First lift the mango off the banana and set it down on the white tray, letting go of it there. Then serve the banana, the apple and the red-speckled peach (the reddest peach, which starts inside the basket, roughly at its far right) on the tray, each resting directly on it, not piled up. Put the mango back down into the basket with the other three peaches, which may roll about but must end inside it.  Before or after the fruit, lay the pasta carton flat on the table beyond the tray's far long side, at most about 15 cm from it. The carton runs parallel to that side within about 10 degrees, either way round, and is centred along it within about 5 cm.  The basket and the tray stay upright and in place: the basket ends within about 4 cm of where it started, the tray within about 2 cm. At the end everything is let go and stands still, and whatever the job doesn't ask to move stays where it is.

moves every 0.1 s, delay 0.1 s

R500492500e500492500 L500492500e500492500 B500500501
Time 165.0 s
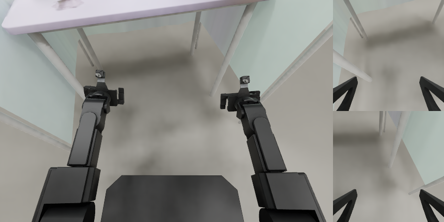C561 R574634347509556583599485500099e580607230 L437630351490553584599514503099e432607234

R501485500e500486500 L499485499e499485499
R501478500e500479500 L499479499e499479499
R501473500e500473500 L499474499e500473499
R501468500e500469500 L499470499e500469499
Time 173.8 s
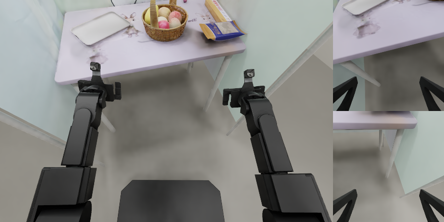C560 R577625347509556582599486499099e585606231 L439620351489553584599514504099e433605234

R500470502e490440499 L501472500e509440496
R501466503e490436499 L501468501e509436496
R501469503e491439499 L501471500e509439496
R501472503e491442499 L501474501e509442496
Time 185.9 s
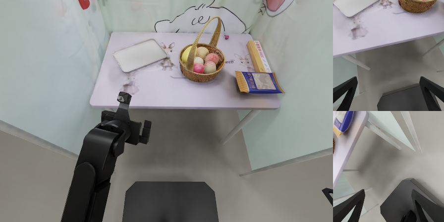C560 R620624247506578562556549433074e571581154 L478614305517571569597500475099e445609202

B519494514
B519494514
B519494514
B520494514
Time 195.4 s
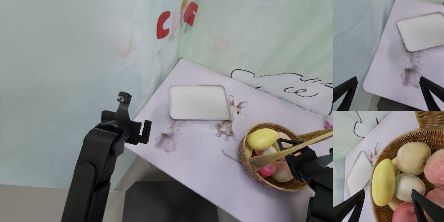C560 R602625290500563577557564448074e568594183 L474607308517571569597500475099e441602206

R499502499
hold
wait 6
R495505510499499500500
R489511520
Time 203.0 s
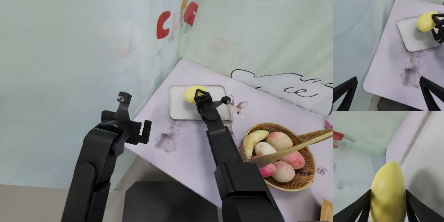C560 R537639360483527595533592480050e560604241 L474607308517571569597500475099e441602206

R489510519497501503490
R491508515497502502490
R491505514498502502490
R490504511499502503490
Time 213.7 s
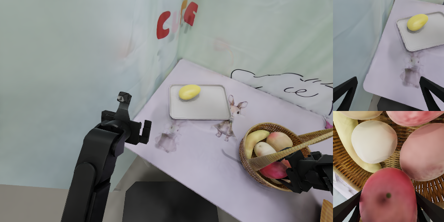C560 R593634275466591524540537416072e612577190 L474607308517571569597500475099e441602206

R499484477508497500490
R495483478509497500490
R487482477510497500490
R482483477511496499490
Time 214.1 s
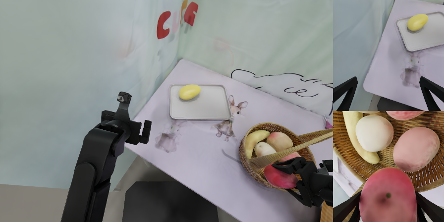C560 R593629267467589533544545423072e608573178 L474607308517571569597500475099e441602206

R470489477511495497490
R462495479512495494490
R448502488511495493490
R437509494508495493490
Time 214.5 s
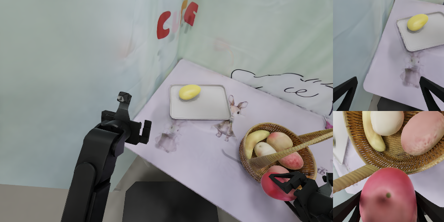C560 R584626259475585546554552434072e597568164 L474607308517571569597500475099e441602206

R429505511508495492490
R426501521507497490490e456538516
R432491539507498493490e457550534
R440486548505500497490
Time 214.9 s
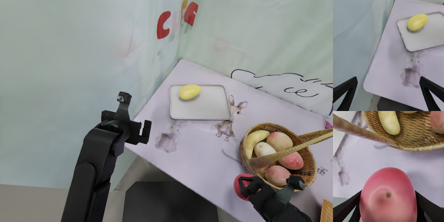C560 R562629261491585551566544439072e583577166 L474607308517571569597500475099e441602206

R464484557503500497490
R476486560501501500490
R490490568501504501490
R496497569499505503490
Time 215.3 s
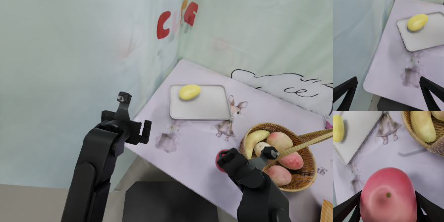C560 R551624281497585553565542437072e573595189 L474607308517571569597500475099e441602206

R505502574498508503490
R511506577498510504490e487515581
R516511579497514505490e480509576
R515516577496516507490
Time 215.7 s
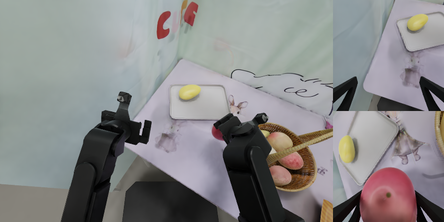C560 R554624309498586551554544428072e569604220 L474607308517571569597500475099e441602206

R510521577495515508490
R510524575494516508490
R506526572491515509490
R503527569489514510490
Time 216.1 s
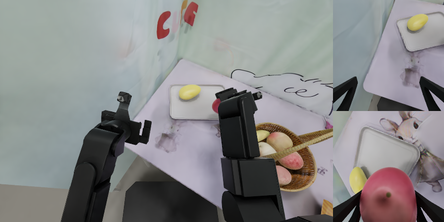C560 R559630338502588547532545416072e560603247 L474607308517571569597500475099e441602206

R501522559489510509490
R500518547488507508490
R499515532489504507490
R498511525491503507490
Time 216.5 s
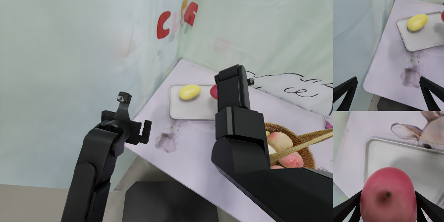C560 R561638362497594535514535407072e555592274 L474607308517571569597500475099e441602206

R501508519493502505490
R503506516494502505490e516478527
R507504513495502504490e519481522
R512502511496501502490
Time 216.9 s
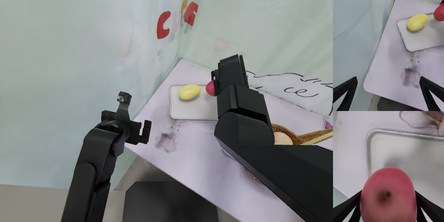C560 R559641367492595529509529405072e557585284 L474607308517571569597500475099e441602206

R507501509497501504490
R503501508497502505490
R505501507498502504490
R506500506498501505490
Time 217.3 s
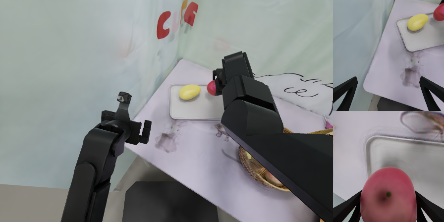C560 R561643370488596524506525403072e561580289 L474607308517571569597500475099e441602206

R506501505499501505490
R507501505499502505490
R505502504499502505490
R504502504499502505490
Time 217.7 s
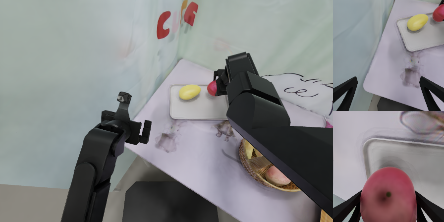C560 R562645370483596523504524403072e563578291 L474607308517571569597500475099e441602206

R504503504500502504490
R504503503500501504490
R503500502500501503490
R503500500
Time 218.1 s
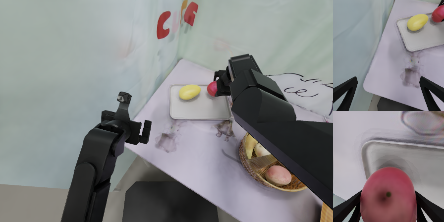C560 R562647371479595524502525403072e565576293 L474607308517571569597500475099e441602206

R502499500499501501514
R503499500499501501512
R502500500499500501510
R503497502
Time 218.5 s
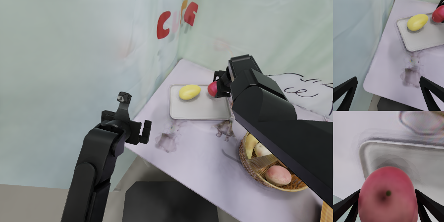C560 R562648370478595523502523403082e566576293 L474607308517571569597500475099e441602206

R504495503
R503494504
R501496503
R501498501
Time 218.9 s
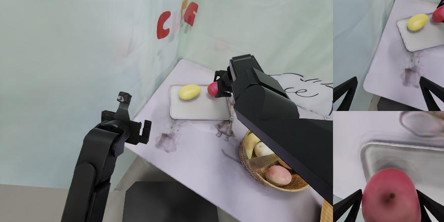C560 R563647371478595523501524403082e567575293 L474607308517571569597500475099e441602206

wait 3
R501498500501500499500
R501496500501501498500
R501495499502501496500
R500498496501500496500
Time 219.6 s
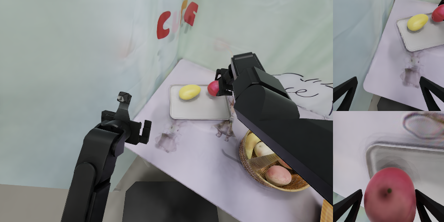C560 R565644373480595526499526403082e566576293 L474607308517571569597500475099e441602206

R495501493501499496500
R494499493501499496500
R495496495502500495500
R496496496503500495500
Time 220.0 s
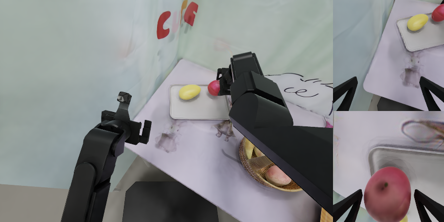C560 R565643371484595527500527404082e564579290 L474607308517571569597500475099e441602206

R495495495503499495500
R496495493503499494500
R495495492504499493500
R494494490505499493500
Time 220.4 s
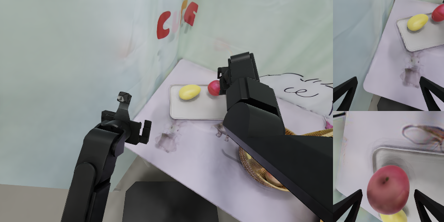C560 R566640371492594532503533405082e561584285 L474607308517571569597500475099e441602206

R494495487505499494500e494518477
R496496485505498494500e497518475
R498497484506497494500
R499497482506498494500
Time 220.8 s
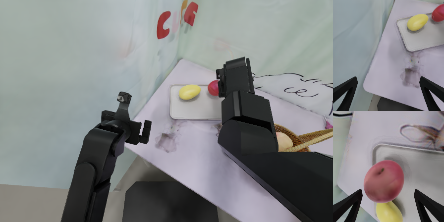C560 R565638366499592539507539408082e559590277 L474607308517571569597500475099e441602206

R495497479506497495500
R491497478506496495500
R491495473507494494500e503518462
R491493468507493494500e508518457
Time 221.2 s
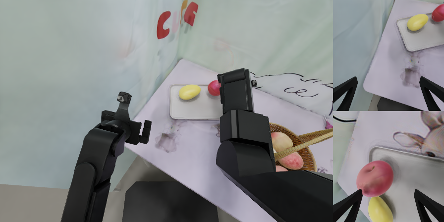C560 R564637359503588547515546412082e559597265 L474607308517571569597500475099e441602206

R490488455507489490500
R497483446508487486500
R490480441508484485500
R486480440506483486500
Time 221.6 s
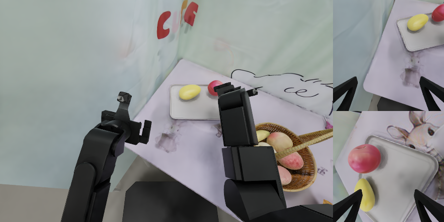C560 R560633342507584554534549420082e564603248 L474607308517571569597500475099e441602206

R483480442505482486500
R483481442504481486500
R481486440503480487500
R482488439502480487500
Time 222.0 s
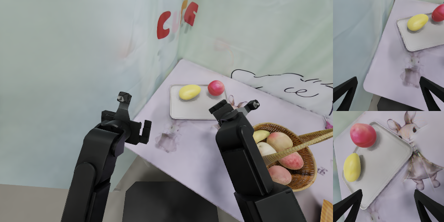C560 R554627317509579561565542437082e577603225 L474607308517571569597500475099e441602206

R485491438501481488500
R486492439502480489500
R493494440502481489500
R497496440501482489500
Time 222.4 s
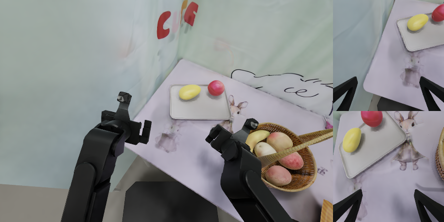C560 R550625295505575565586530459082e590597208 L474607308517571569597500475099e441602206

R506497442501481488500
R512499442501480488500e542458453
R527500448501480487500e551447461
R536501454500481488500
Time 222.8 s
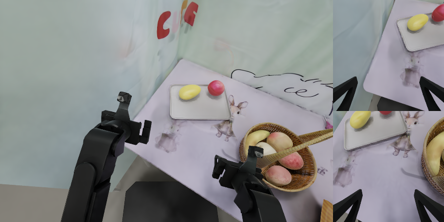C560 R553625273498572569598515487082e608581194 L474607308517571569597500475099e441602206

R551499472502481487500
R555499482502480487500
R560502493501480487500
R562506499500480487500
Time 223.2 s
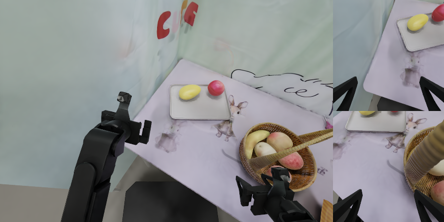C560 R571624266487570570599502516082e630557196 L474607308517571569597500475099e441602206

R563509508500481486500
R560511511498482486500
R553514518497483487500
R547516522495484487500
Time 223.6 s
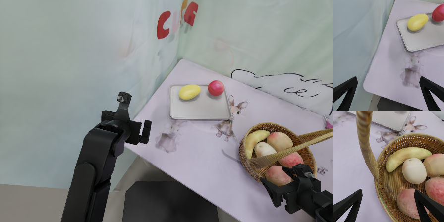C560 R591628269478574563589489544082e643538210 L474607308517571569597500475099e441602206

R536515528497488487500
R526514527497490488500e500504511
R513514517496492491500
R509512515498494492500
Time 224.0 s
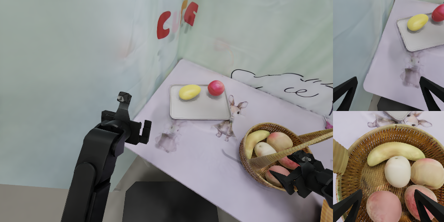C560 R600633278479580556579480558082e645534218 L474607308517571569597500475099e441602206

R502508508499497496500
R500504502
R499503497
R499503497
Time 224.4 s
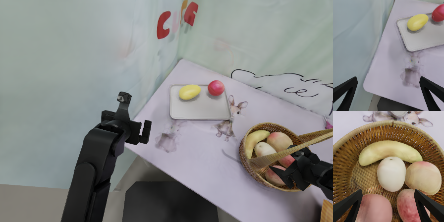C560 R602635282481582554575476561082e645537219 L474607308517571569597500475099e441602206

R499502497
R499502497
R499502497
R499502498
hold
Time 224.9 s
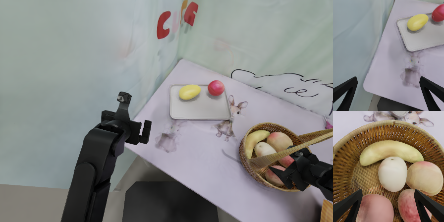C560 R601635281481582554575477561082e645537219 L474607308517571569597500475099e441602206

hold
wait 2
R501501503498498498500
R501503507497496496500
R501503516497495494500
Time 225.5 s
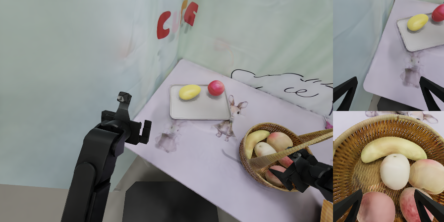C560 R602637280482584551573477564082e645538219 L474607308517571569597500475099e441602206

R501503519496494493500
R499504518496493492500
R499504518496493491500
R496506516496494492500
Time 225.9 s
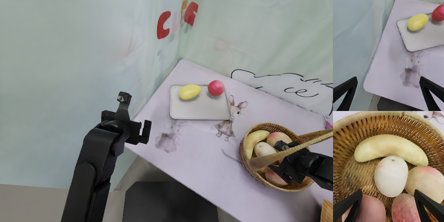C560 R602640286489590542562474574082e643543223 L474607308517571569597500475099e441602206

R495506515497494492500
R495507511497495493500
R495506510498495494500
R496507509498496495500
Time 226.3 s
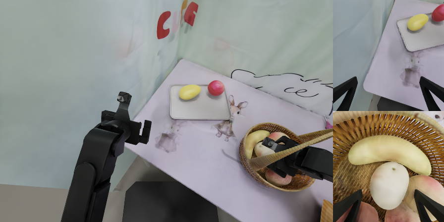C560 R600643289496593536552471580082e641549226 L474607308517571569597500475099e441602206

R497507508498498496500
R499507508499499497500
R499507507499499497500
R499504504499500504500
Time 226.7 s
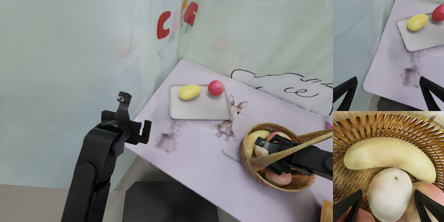C560 R600646291500594534549471582082e640552228 L474607308517571569597500475099e441602206

R495499501500500511500
R500497498499502512500
R502496497498502512500
R506497496497502512496
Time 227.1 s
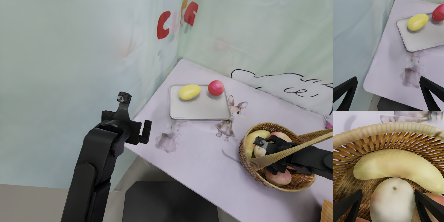C560 R595647291484593533552480583082e640553229 L474607308517571569597500475099e441602206

R505498495496502513500
R504498494494502513500
R504497495494502513500
R501497494495502509500
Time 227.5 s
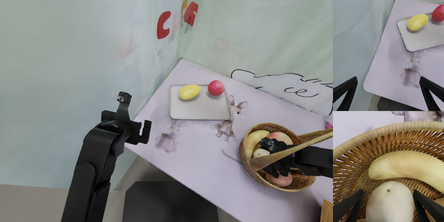C560 R592648286462589524554501584078e640551229 L474607308517571569597500475099e441602206

R498498492496502505500
R493497489496501505500
R491498487496501504500
R495499488497500502500
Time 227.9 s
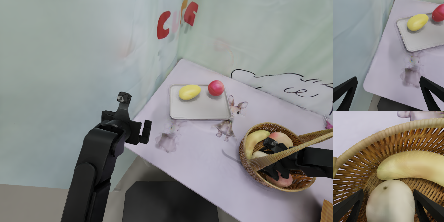C560 R590648284457588522556507583078e641551229 L474607308517571569597500475099e441602206

R496499490
R498498495
R498498495
R498498495
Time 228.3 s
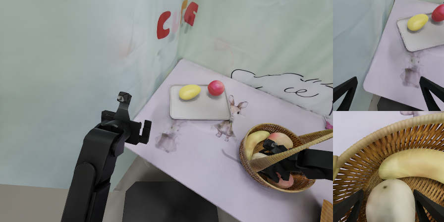C560 R590648283457588521556508582078e641550228 L474607308517571569597500475099e441602206

R498498495
R498498495
R498498496
R499499498
hold
